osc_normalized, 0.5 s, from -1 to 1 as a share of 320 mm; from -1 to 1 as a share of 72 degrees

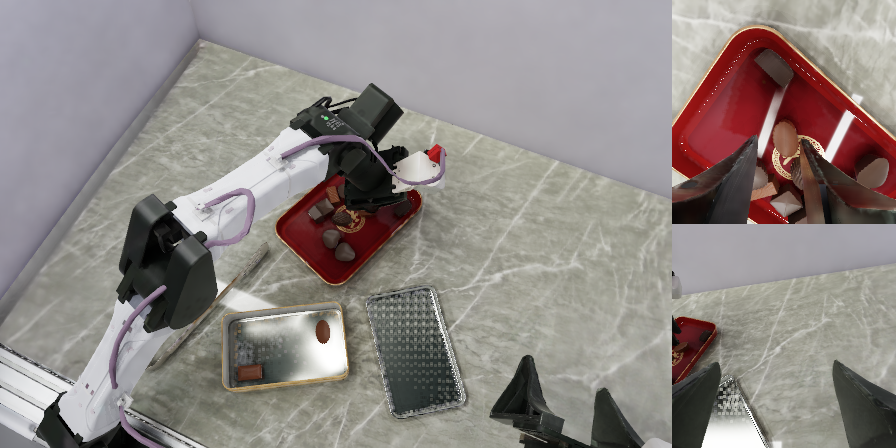R 308 -219 232, 100 5 0, 5 -98 -18, 89. L 518 82 59, 21 -47 -86, -94 -33 -6, 36. Camera 167 -7 773, 36 17 -92, 41 -91 -1

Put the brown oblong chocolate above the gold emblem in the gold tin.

[0.000, 0.000, 0.000, 0.000, 0.000, 0.000, -0.99, -0.002, 0.000, -0.014, 0.003, 0.006, 0.000, 0.17]
